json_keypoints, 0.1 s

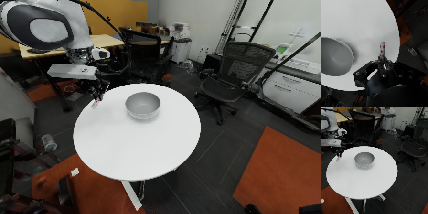R 514 103 92, -1 0 -100, -74 67 1, 17. Camera 439 -377 415, 53 53 -67, 74 -67 6
{"arm": {"points": [515.4, 102.4, 211.8, 527.9, 90.2, 91.6, 500.6, 115.1, 91.9]}}

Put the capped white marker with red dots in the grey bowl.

{"arm": {"points": [522.3, 96.8, 217.4, 529.0, 90.1, 97.4, 514.2, 103.6, 97.5]}}
